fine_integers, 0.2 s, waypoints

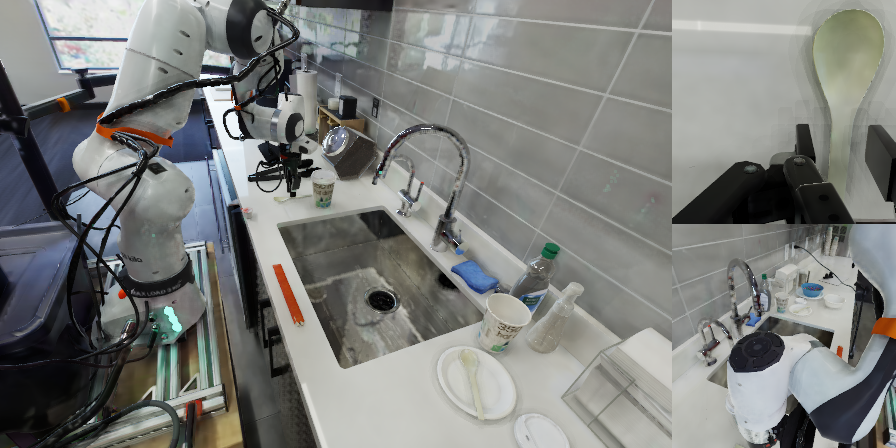R 391 435 35, -2 0 -100, -5 100 0, 33. Camera 126 -602 628, 33 76 -56, 93 -36 6
39098,43508,3499,796,-31241,-63,3303

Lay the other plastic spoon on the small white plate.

39721,44000,2650,777,-31345,75,3421
